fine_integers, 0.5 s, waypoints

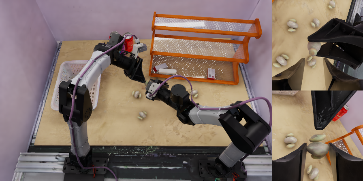R 349 16 158, 64 76 -12, 68 -47 56, 42. L 361 50 192, -3 -83 -56, -76 -34 55, 37. Camera -158 29 963, 51 5 -86, 3 -100 -4
34855,1577,15818,-16490,-15023,-19501,4227,36119,5002,19220,19892,-9314,4620,3666

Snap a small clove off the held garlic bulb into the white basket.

34914,1632,16202,-16411,-14970,-19609,0,36035,3592,18122,19923,-9393,4625,3599
